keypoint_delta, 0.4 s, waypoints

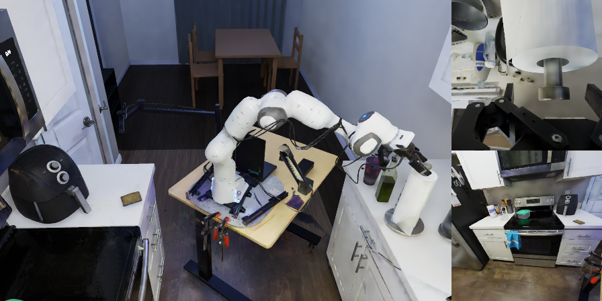R 829 833 1108, 78 57 -24, 30 -1 95, 88. Camera 1160, 0 56 83, 100 0 0

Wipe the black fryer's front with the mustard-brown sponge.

R434404521500501499500501499
